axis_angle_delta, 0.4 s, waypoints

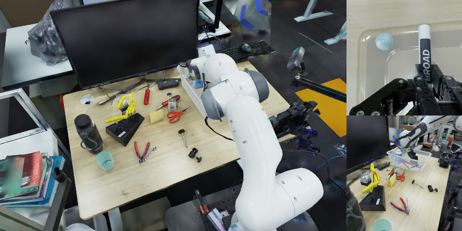R 603 -156 24, -47 -16 -87, -6 99 -15, 16. Camera -101 342 1004, 58 -19 -79, -31 -95 0

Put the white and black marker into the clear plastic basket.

position: 0.6 -1.1 1.4; rotation: -0.84 -0.22 -0.49 3.3; gripper: 3.0
